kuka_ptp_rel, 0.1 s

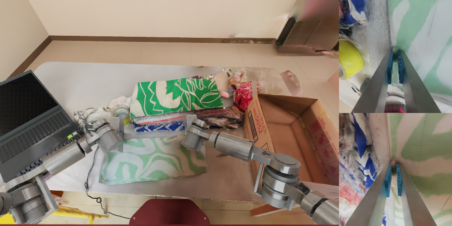R joints 146 -106 2 35 42 -58 -29, 476 -93 17, 37 3 -93, -93 -5 -37, 9. L joints -109 -87 143 -78 -2 77 35, 453 237 19, 32 2 -95, -95 -5 -32, 8. Torso joints 257. Base. Head 0 53. Camera 59 -1 756, 61 0 -79, 0 -100 0

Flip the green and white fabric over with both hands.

R: PTP_REL {A1 0.12, A2 0.22, A3 0.06, A4 0.46, A5 -0.08, A6 -0.13, A7 0.01}
R: GRIP(0.0)
L: PTP_REL {A1 0.00, A2 0.00, A3 0.02, A4 0.00, A5 0.00, A6 -0.10, A7 0.31}
L: GRIP(0.0)
